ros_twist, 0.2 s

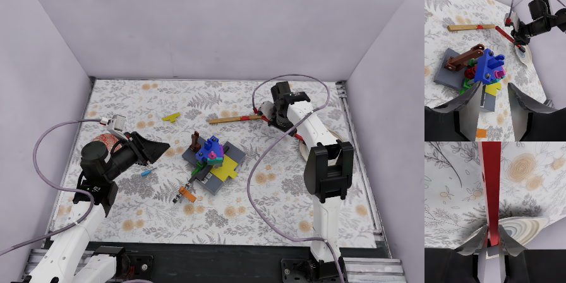R 478 -282 57, 21 -22 -95, 80 -53 29, 12. L 328 172 234, 76 -63 -18, -35 -62 71, 34. Camera -5 10 909, 46 2 -89, 2 -100 0

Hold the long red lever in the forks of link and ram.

right_twist: {linear: {x: -0.085, y: 0.068, z: 0.003}, angular: {x: 0.01, y: 0.03, z: -0.59}}
right_gripper: {position: 0.000}
left_twist: {linear: {x: 0.000, y: 0.000, z: 0.000}, angular: {x: 0.00, y: 0.00, z: 0.00}}
left_gripper: {position: 0.034}
